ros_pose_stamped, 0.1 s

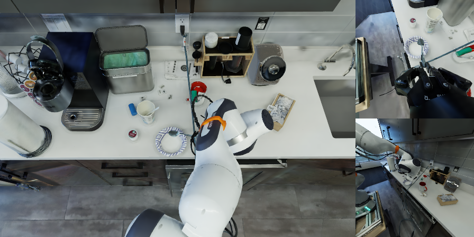R 517 -132 151, 15 54 -83, 96 -27 0, 18. Camera 143 -49 1061, 45 2 -89, 3 -100 0
pose: {position: {x: 0.5169, y: -0.1324, z: 0.1510}, orientation: {x: -0.764, y: -0.576, z: -0.231, w: 0.177}}
gripper: {position: 0.0177}

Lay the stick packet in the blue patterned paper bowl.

pose: {position: {x: 0.4977, y: -0.1149, z: 0.1474}, orientation: {x: -0.772, y: -0.560, z: -0.242, w: 0.180}}
gripper: {position: 0.0001}
